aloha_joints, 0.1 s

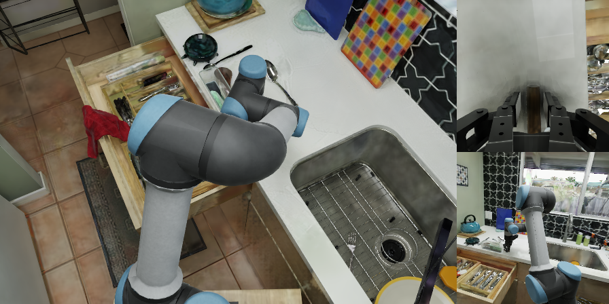R joints -203 -58 100 -132 -90 138, 619 -120 20, 0 0 -100, -32 95 0, 27. Camera -91 -41 1058, 51 -1 -86, -2 -100 0
[-3.547, -1.017, 1.750, -2.306, -1.575, 2.406, 0.31]

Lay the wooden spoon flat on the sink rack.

[-3.548, -1.022, 1.756, -2.304, -1.576, 2.405, 0.31]
